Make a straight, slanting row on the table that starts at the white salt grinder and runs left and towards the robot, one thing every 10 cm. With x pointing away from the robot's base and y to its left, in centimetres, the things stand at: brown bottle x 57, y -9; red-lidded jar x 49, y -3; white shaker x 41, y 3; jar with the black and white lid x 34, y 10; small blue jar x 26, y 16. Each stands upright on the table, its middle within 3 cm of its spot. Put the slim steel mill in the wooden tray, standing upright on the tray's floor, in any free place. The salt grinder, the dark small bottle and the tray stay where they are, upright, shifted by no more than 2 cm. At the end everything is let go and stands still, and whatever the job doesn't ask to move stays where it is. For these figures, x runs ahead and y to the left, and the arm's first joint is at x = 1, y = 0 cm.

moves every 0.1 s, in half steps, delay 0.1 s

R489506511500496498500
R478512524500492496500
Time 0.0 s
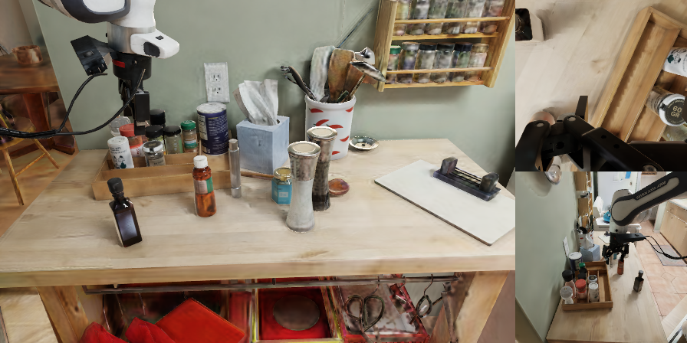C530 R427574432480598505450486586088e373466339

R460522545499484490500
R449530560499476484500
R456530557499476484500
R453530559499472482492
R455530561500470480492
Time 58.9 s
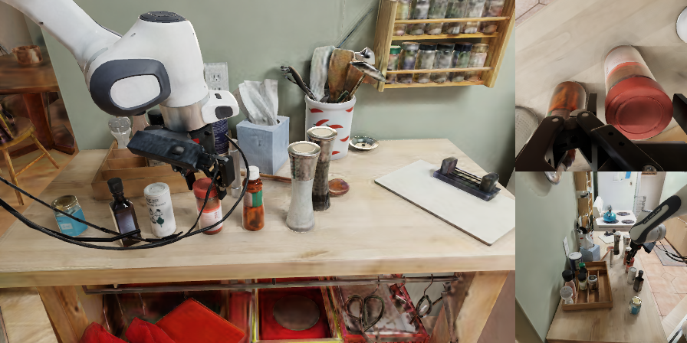C530 R470599404507599514413499549077e385468342

R490504497502500496506
R490502495
R494498496
R496494496
R500494498
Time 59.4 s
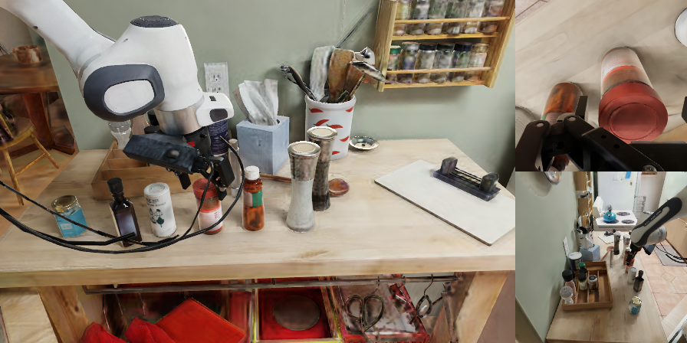C530 R468600403509598515413500549088e385467342

R502496498
hold
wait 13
R500484502
R500466502
R501432508498500502495
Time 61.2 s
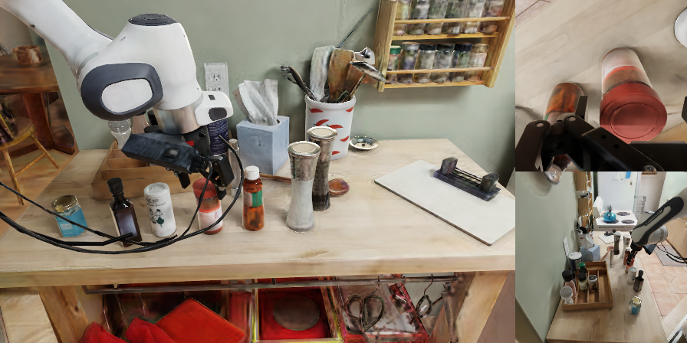C530 R468599403509598516413500550088e383467340

R501400514496498502495
R507388537492498503478
R510392559486498505482
R520416576481500507475
R531442587479500508485
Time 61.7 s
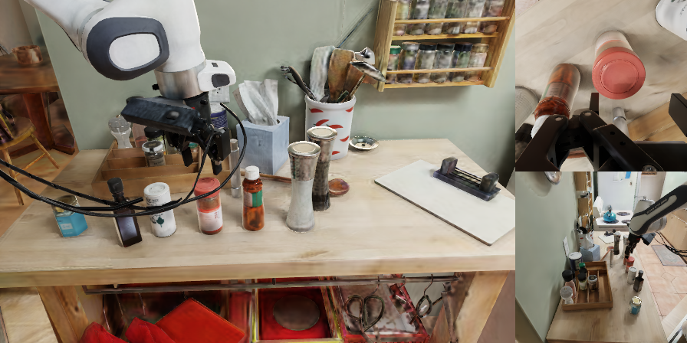C530 R468583410505599511413499549064e381467339

R542466583479500508489
R554486584481500507500
R558496579486500505500
R555498572488498503500
R549498564490498501500
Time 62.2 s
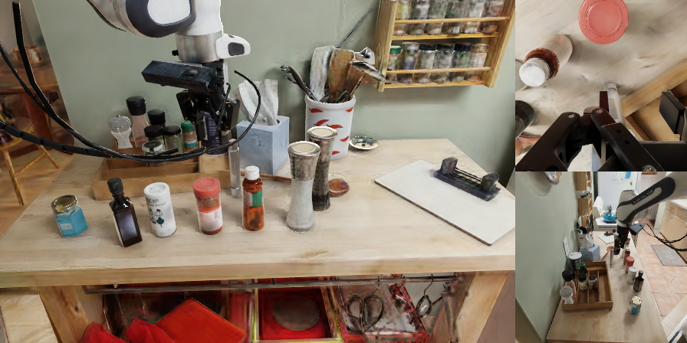C530 R474578424500600504413498550053e388469348

R537496543492498499500
R531494537494500500500
R526494530
R524494530
R522494528
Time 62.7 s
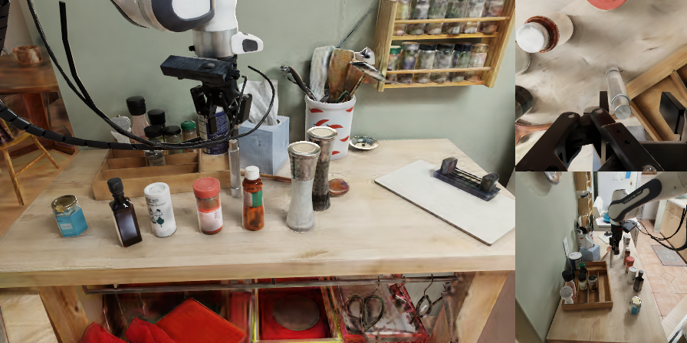C530 R478578430499600502413498550053e394472354

R520496526
R518496525
R518496523
R516496523
R515496517
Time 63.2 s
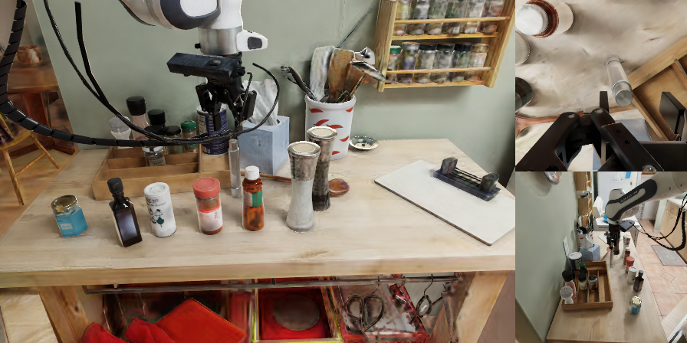C530 R480578434499600502413499550053e396473356

R511496513
R509496509
R508496507
R506496506
R506496504
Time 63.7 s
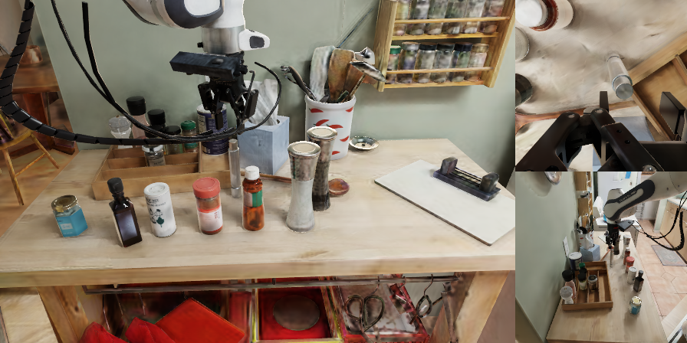C530 R481578435499600501413499550053e397474358

R506498502
R506500498
R504500496
R502500496
hold
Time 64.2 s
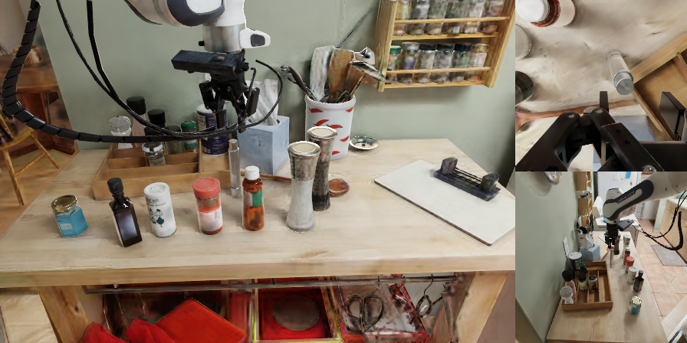C530 R482577436500600500413500550053e397474358

hold
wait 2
R500508494
R503516488
R503536490
R503556492
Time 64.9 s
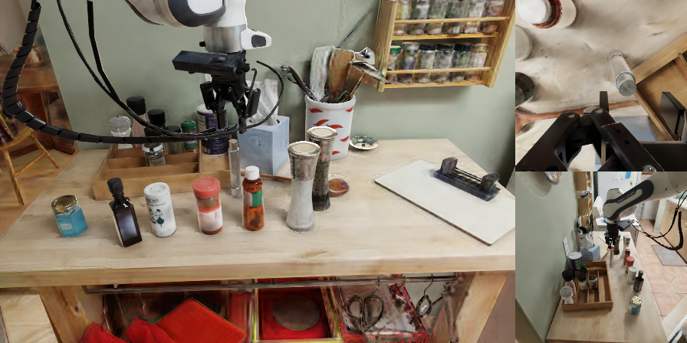C530 R482578435499600500413500550053e398475359

R500570496
R502578500
R502574502
R502566502
R502550502504498496500
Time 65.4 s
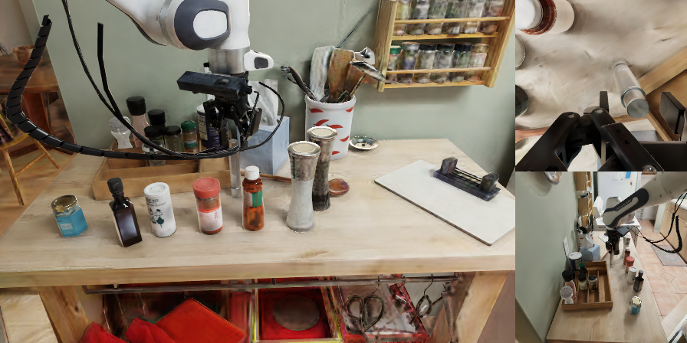C530 R482589434498600498414499550053e401477361

R502540502504498496500
R502524500504498496500
R502514500504498496500
R502508500504498496500
R502506500504498496500
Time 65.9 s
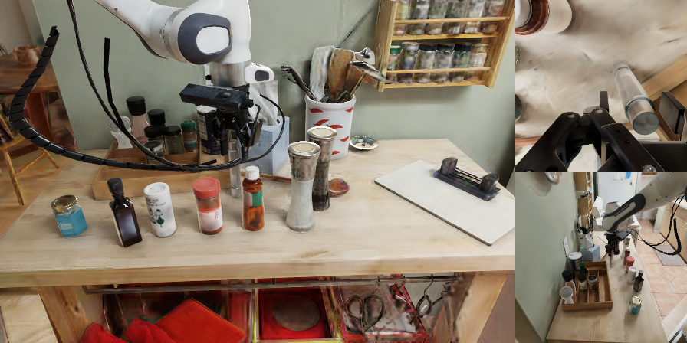C530 R482595435498600498413499550053e403479363

R502506500504498496460
R502506500504498496460
R500506498504498496460
R498504498504498498460
R496500496502498498470
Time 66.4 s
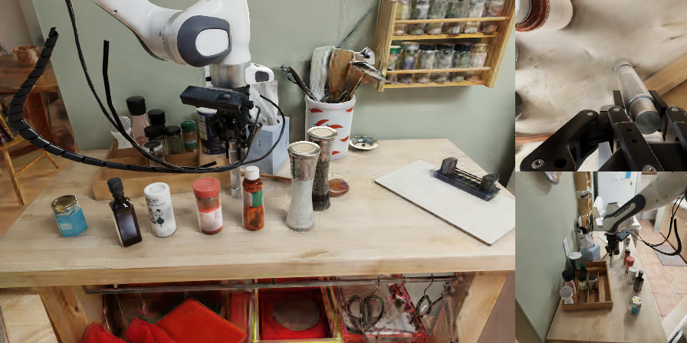C530 R483595435500600499413500550026e403478363

R496500496502498500474
R494500496502498500474
R494500496500500500474
R496500496
R496500498
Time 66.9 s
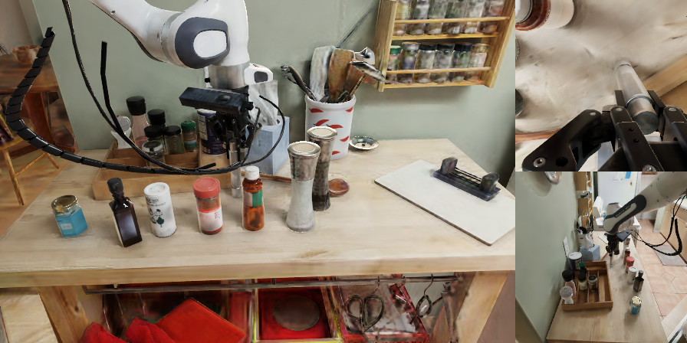C530 R483595435501600500413501549026e402478363

R496500498
R496500498
R496490498
R496480498
R498454500
R498430500
R500432502
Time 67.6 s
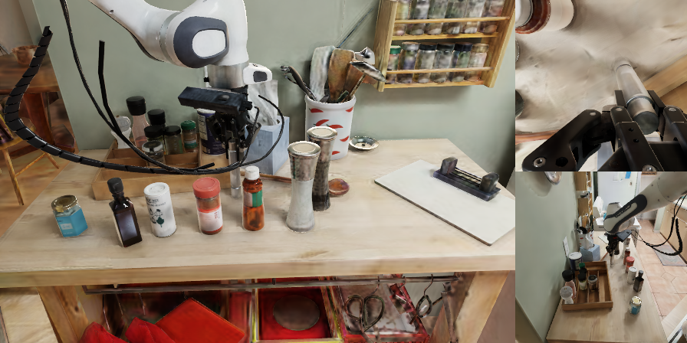C530 R482594434501600500413500549026e402478362

R500444502
R504462504
R504476504
R506484504
R506484504
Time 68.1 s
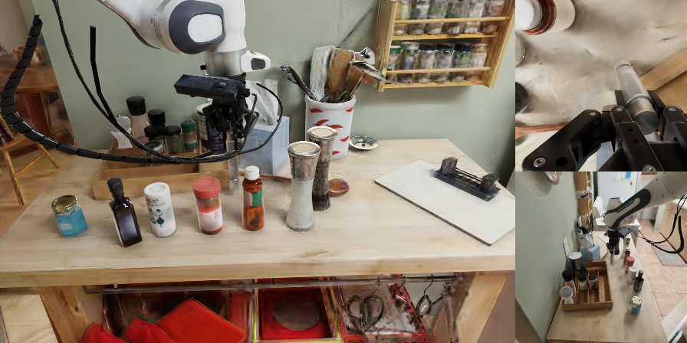C530 R482589434501600501413500549026e399476360

R506484506
R508486507
R506492504
R504498502
hold
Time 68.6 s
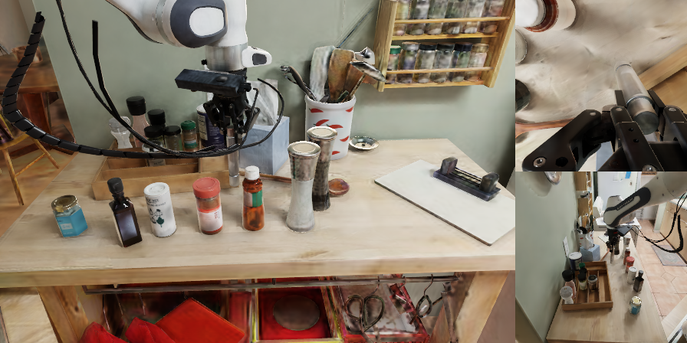C530 R482586434500600500413500549026e399476360

R502504500
R502504500
R502504500
R502504500
R502504500
R502504500
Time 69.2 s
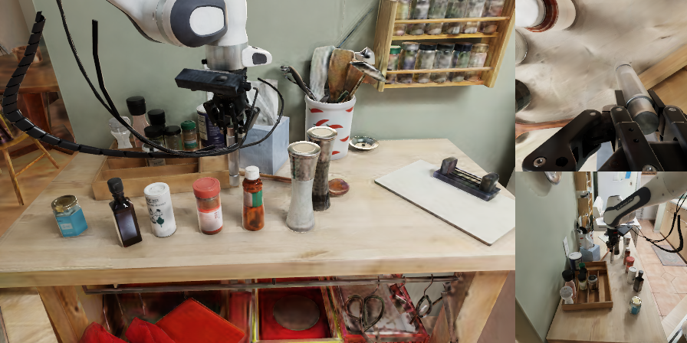C530 R482586434500600500413500550026e399476360

R502504502
hold
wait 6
R500480502
R500458502502498500490
R496428502500494500490
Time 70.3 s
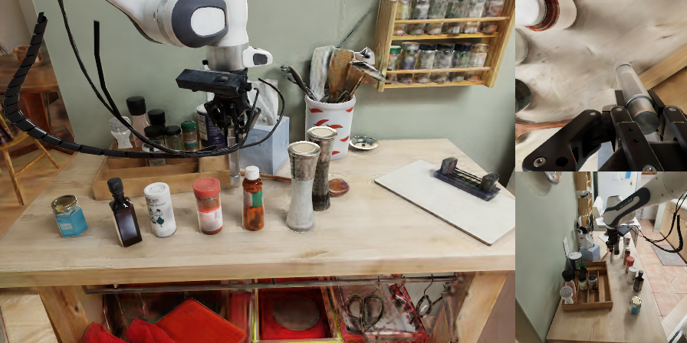C530 R483585435501600500413500550025e399476360

R490402501500492502490
R475410510500490502490
R464430519500488502490
R449462538500484502490
R440486556500482502490
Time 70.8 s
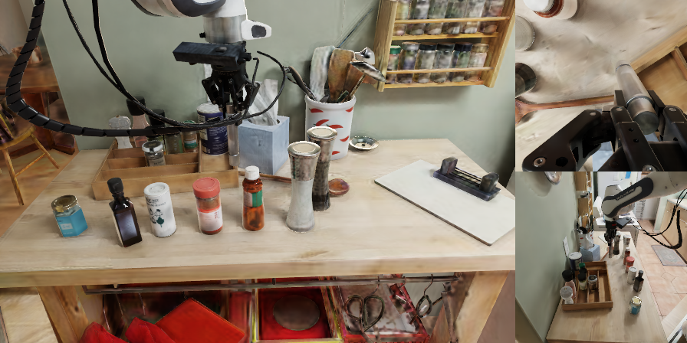C530 R482573438501600500412500547025e397475359

R444498552500484502490
R447488558498486502490
R453478563498488502490
R464474555498490502490
R468490550498490502490
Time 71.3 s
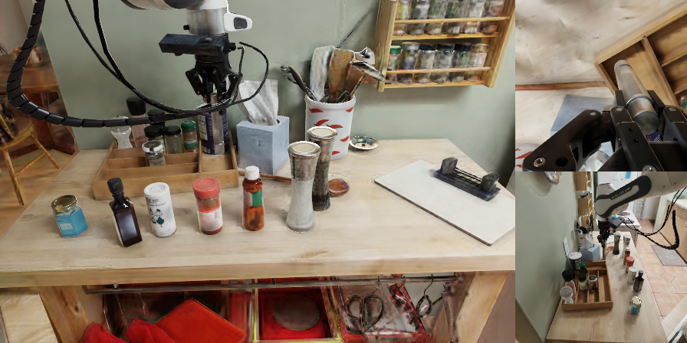C530 R471570451500600501408500538025e396475361

R473506540498492502490
R480542527498492502490
R485572519498494502490
R493572512
R497576510
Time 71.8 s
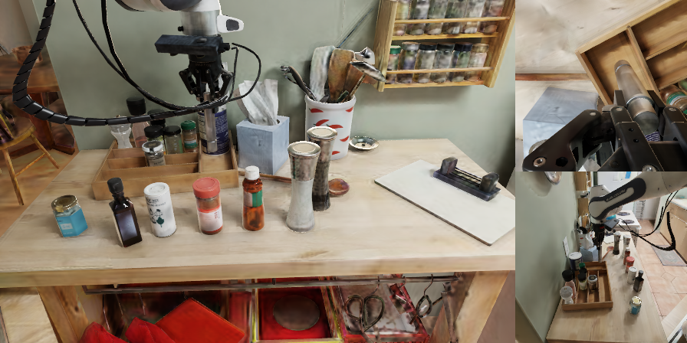C530 R467574456499600499406499535025e397477364

R498570504
R496562502
R494548500
R492538497
R492532497
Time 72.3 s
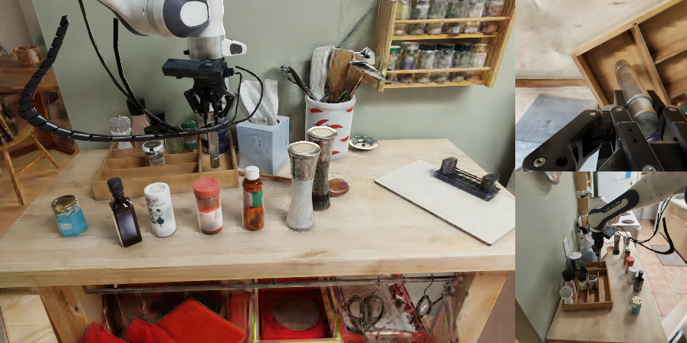C530 R468586457498600499406499535025e400480368

R492528497
R492526497
R492520497
R492514497
R492508497
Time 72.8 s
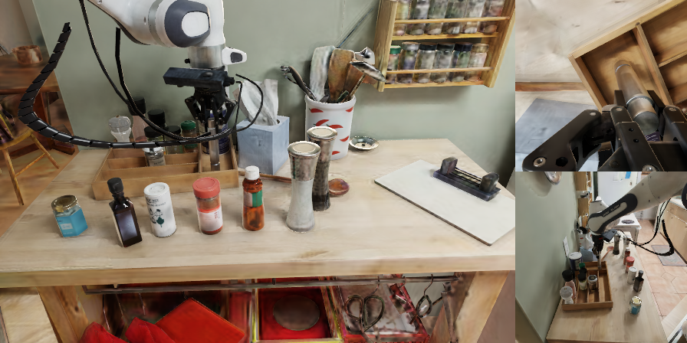C530 R468591457498600499406499534025e401481369

R492506497
R492504495
R494500494
R494496494
R496492494
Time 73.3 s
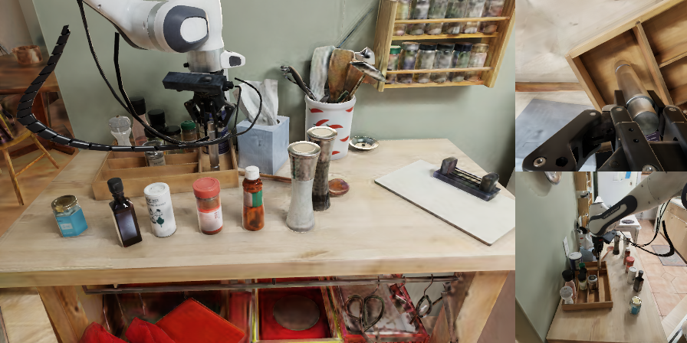C530 R467592457499600500406499534025e401481369

R498490494
R498498496
R500508498
R500514498
R502518500
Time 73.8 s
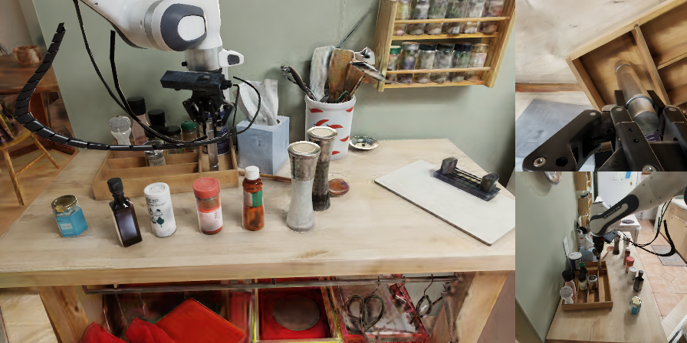C530 R467592457500600500406500534025e400480368

R502514502500498500534
R504510502500498500534
R504508504500498500534
R504508502500498500525
R504508502500498500515
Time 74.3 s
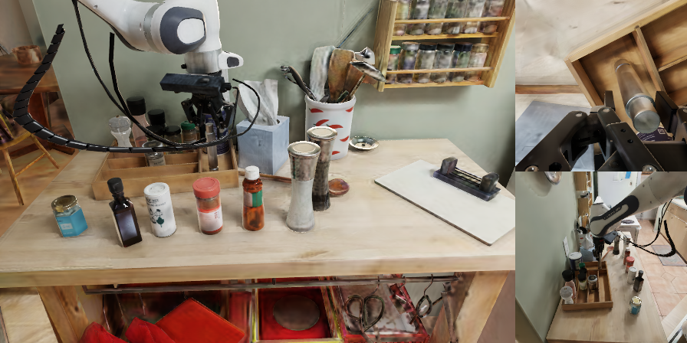C530 R467593456500600500406500534053e400480368

R502508502500498500506
R502508502
R502508502
R502506502
R504506502
R504506502
R504504504
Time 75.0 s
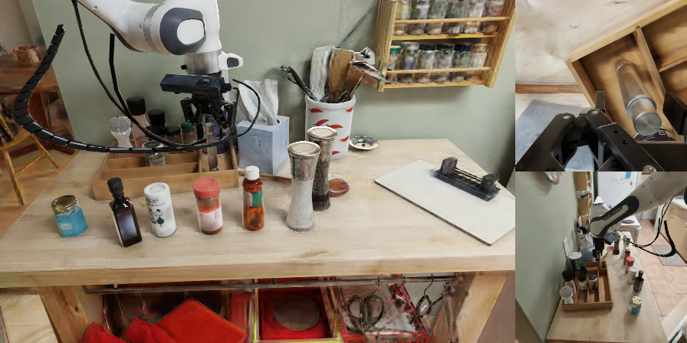C530 R467593456500600500406500533059e400480368

R504504502
R502502502
hold
R502498502
R502498502
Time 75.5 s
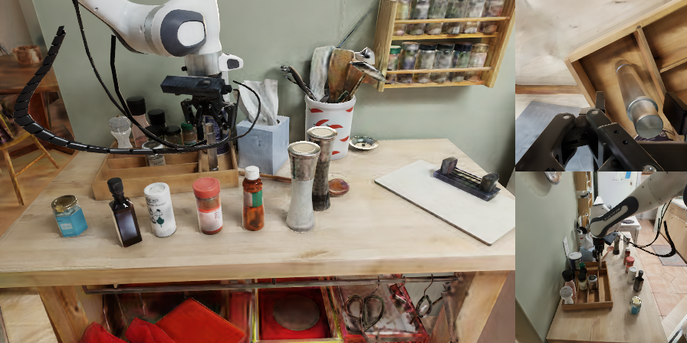C530 R467594457500600501406500533059e400480369

R502498502
R502498502
R502498502
R502498502
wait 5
R500476500
R500452500
R494410500498498502500
R482376495498494502500
R452370496498488502510
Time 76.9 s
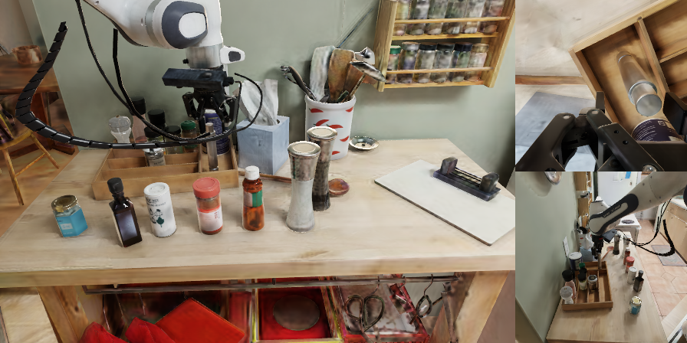C530 R468586458501600501405500532059e399479367

R420380500498482502510
R396424502498478502518
R384462501496476502511
R382494495496474502509
R413506483496482502500
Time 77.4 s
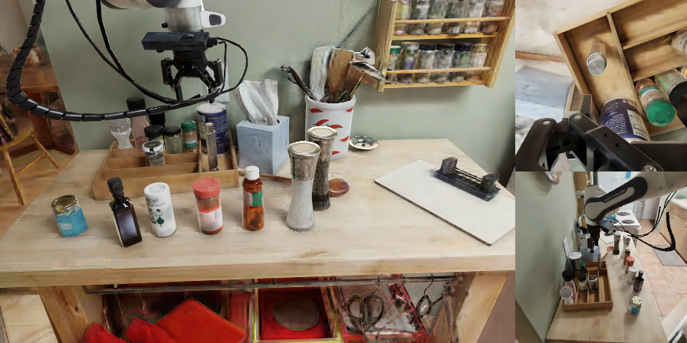C530 R456571463501600502402500522081e393475363

R419522478496482502500
R423532478498480500500
R417542484498478498500
R429534485500482498500
R429538485500484498500
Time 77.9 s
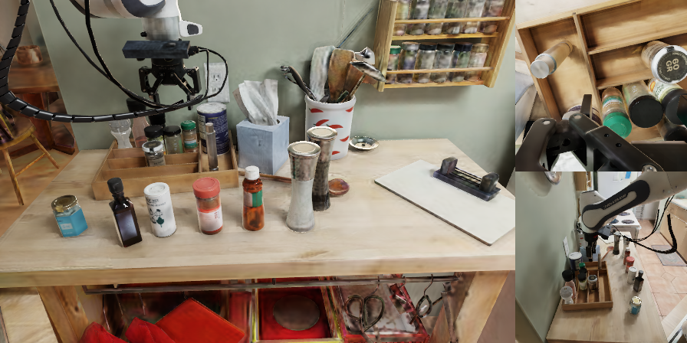C530 R442577464498600500400499509081e390474363

R435540483502486496500
R437540481502486496500
R441538481502488496500
R455524481500492496500
R465520479500494496500
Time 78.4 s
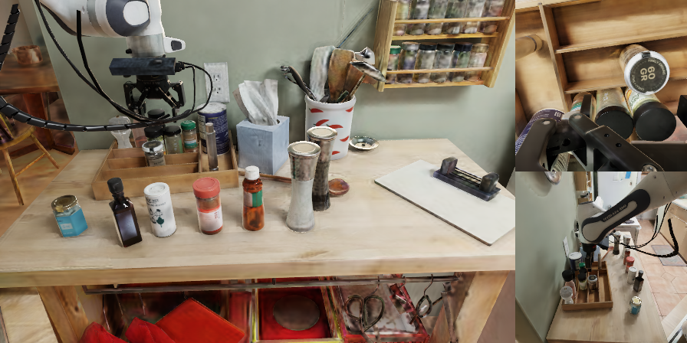C530 R430586465498600499400498500081e388474364

R473516480
R477518482
R479516482
R481516485
R481516487
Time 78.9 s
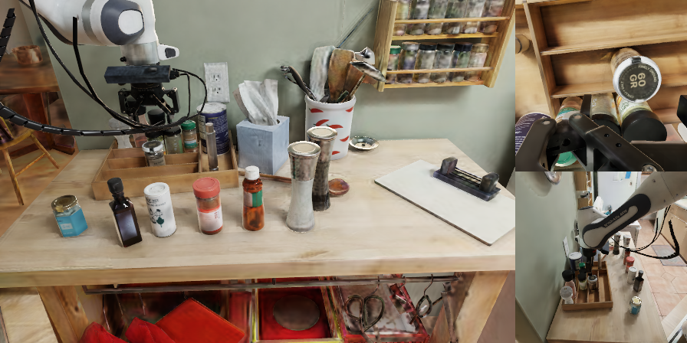C530 R428590464498600499400498498081e388474364

R481516487
R481516488
R485512489
R487508489
R491506491
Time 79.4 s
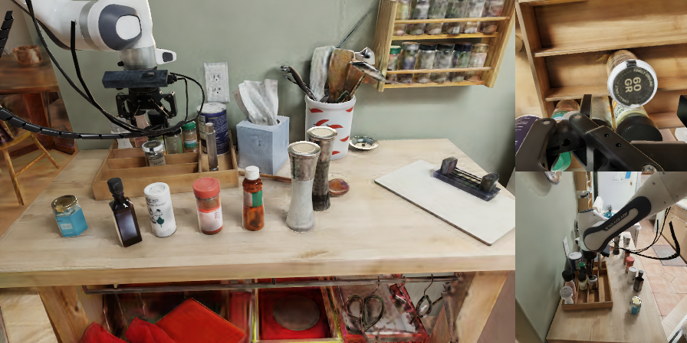C530 R426591464499600499400498497081e388474364

R491504491
R491504491
R491504491
R491504491
R495500492
R497496492
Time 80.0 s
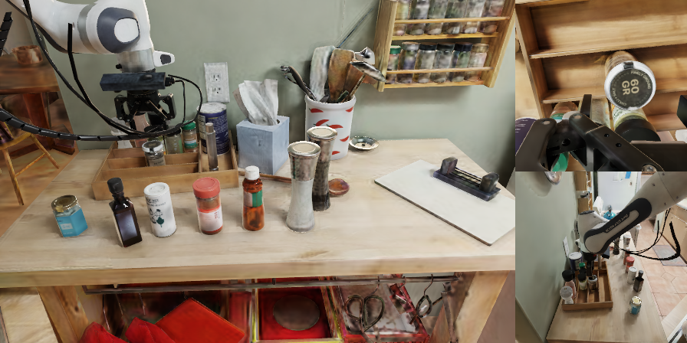C530 R425593464499600500400499499081e387474364

R500492494
R500492494
R500494496
R500496496
hold
